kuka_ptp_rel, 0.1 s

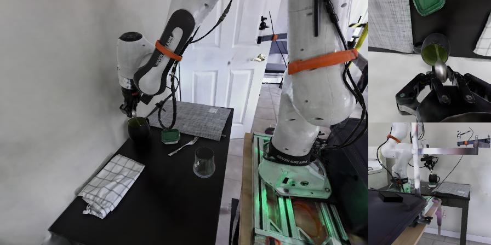R joints 4 14 -9 -128 -19 161 12, 622 -57 171, 31 -17 -94, 2 98 -17, 34. Camera 177 513 572, 27 -78 -56, -95 -31 -3

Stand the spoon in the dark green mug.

PTP_REL {A1 0.29, A2 0.08, A3 -0.29, A4 -0.05, A5 -0.51, A6 0.20, A7 0.56}
GRIP(0.0)
